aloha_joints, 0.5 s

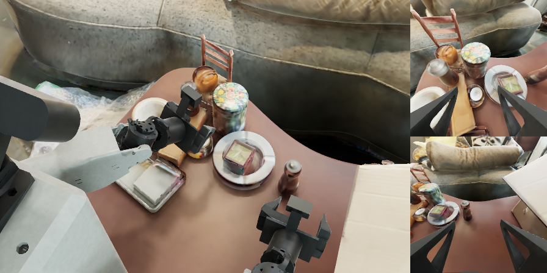R joints 30 -4 -3 126 -4 -27 0, 448 -257 190, 93 -2 -37, -2 -100 2, 89. L joints 10 27 -40 -104 42 36 -28, 588 36 141, 77 -27 -57, -33 -94 0, 77. Camera 21 -259 1095, 48 24 -85, 42 -91 -2
[0.178, 0.464, -0.691, -1.810, 0.739, 0.625, -0.487, 0.85, 0.530, -0.071, -0.056, 2.198, -0.070, -0.478, -0.005, 0.99]

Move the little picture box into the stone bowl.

[0.152, 0.317, -0.736, -1.811, 0.750, 0.642, -0.724, 0.85, 0.526, -0.069, -0.052, 2.198, -0.068, -0.482, -0.008, 0.99]
